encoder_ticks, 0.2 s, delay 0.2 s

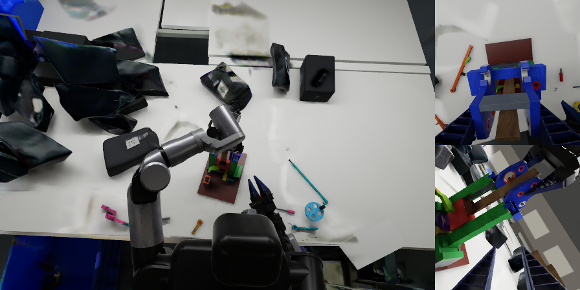R joints 25 -25 23 -125 5 -12 -137, 352 -105 200, 87 48 10, 15 -46 87, 38. L joints -120 38 -90 -69 -70 -80 -129, 458 12 283, 19 -4 -98, -34 -94 -3, 71. Camera 55 48 1298, 38 0 -93, 4 -100 2
2334,1767,2308,620,2108,1916,491,38,677,2476,1021,1261,1253,1135,579,71

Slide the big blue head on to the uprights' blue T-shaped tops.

2334,1767,2308,620,2108,1916,491,39,688,2446,1034,1302,1276,1115,613,29
